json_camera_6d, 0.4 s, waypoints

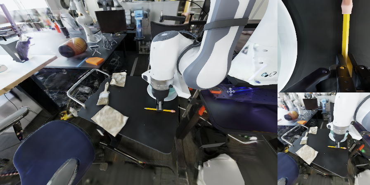R 106 87 511, 9 72 69, -13 69 -71, 7. Camera 437, -2 -71 -70
{"arm": {"position": [0.106, 0.087, 0.511], "rotation": [0.988, 0.023, -0.152, -0.125, 0.692, -0.711], "gripper": 0.007}}

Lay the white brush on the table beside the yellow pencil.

{"arm": {"position": [0.108, 0.085, 0.511], "rotation": [0.988, 0.023, -0.153, -0.126, 0.692, -0.710], "gripper": 0.030}}
